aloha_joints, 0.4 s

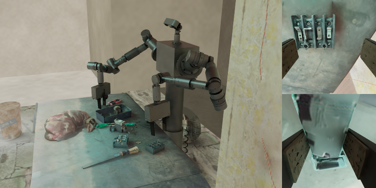R joints 150 -85 -114 -74 50 110 -73, 465 -151 56, 0 0 -100, 84 55 0, 40. L joints 65 38 -51 -132 -66 90 0, 270 440 107, -3 11 -99, -95 -31 0, 77. Camera 849 1741 846, -32 -88 -34, -94 34 0
[1.136, 0.663, -0.886, -2.310, -1.160, 1.572, 0.001, 0.99, 2.620, -1.485, -1.997, -1.299, 0.867, 1.922, -1.278, 0.51]

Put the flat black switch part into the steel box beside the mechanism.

[1.136, 0.663, -0.886, -2.310, -1.160, 1.572, 0.001, 1.00, 2.643, -1.481, -1.976, -1.319, 0.879, 1.964, -1.269, 0.45]
